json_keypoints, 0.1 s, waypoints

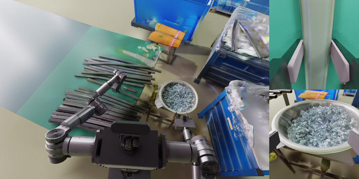R 370 -425 83, 93 -1 -37, -1 -100 -1, 80. L 612 153 16, 0 0 -100, 92 -38 0, 28. Camera -127 -9 1345, 49 0 -87, 5 -100 3
{"right": {"points": [258.5, -423.7, 128.3, 370.4, -374.5, 84.1, 369.1, -474.5, 82.8]}, "left": {"points": [611.7, 153.8, 135.5, 634.4, 144.1, 15.7, 589.9, 162.5, 15.4]}}

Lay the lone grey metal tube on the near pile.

{"right": {"points": [258.6, -424.0, 128.0, 370.5, -374.9, 83.7, 369.2, -474.9, 82.4]}, "left": {"points": [611.3, 153.6, 155.5, 621.5, 149.6, 35.6, 602.9, 157.0, 35.5]}}
